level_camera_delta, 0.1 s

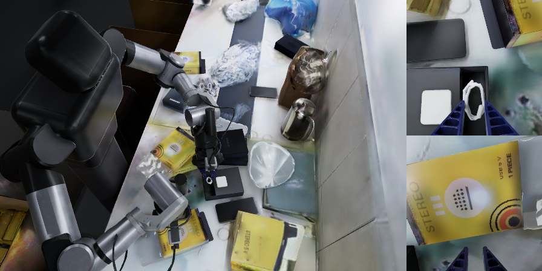R -108 1021 306, 0 100 0, -99 0 -16, 17. L 23 1055 483, 8 81 -58, -99 0 -14, 23. Camera 1159, 0 84 55, 100 0 0

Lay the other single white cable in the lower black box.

R500500500500500500501 L502521500500499500495
